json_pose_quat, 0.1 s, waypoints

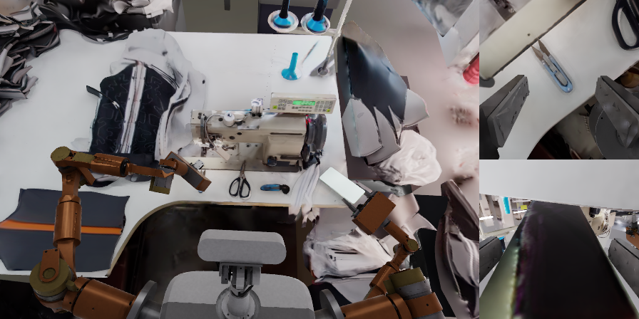R 427 -438 33, 67 74 3, -74 67 1, 76. L 435 166 121, 26 -19 -95, -61 -79 0, 46. Camera -5 9 1235, 42 0 -91, 5 -100 2
{"right": {"position": [0.427, -0.438, 0.033], "rotation": [0.655, -0.280, 0.638, 0.293], "gripper": 0.076}, "left": {"position": [0.435, 0.166, 0.121], "rotation": [0.051, 0.933, -0.320, 0.155], "gripper": 0.046}}

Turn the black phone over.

{"right": {"position": [0.427, -0.438, 0.025], "rotation": [0.656, -0.286, 0.634, 0.292], "gripper": 0.060}, "left": {"position": [0.432, 0.168, 0.116], "rotation": [0.050, 0.935, -0.318, 0.149]}}
